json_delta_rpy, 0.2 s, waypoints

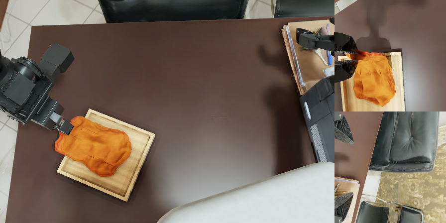R 595 -327 196, 77 24 -59, 30 -96 0, 92. L 362 320 111, -3 -4 -100, -47 -88 5, 10. Camera 146 64 831, 33 -1 -94, -4 -100 0

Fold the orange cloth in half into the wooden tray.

{"left": {"position": {"x": -5.2, "y": -11.0, "z": 5.2}, "rotation": {"roll": 3.7, "pitch": -2.1, "yaw": 0.4}, "grip": 0.00}}
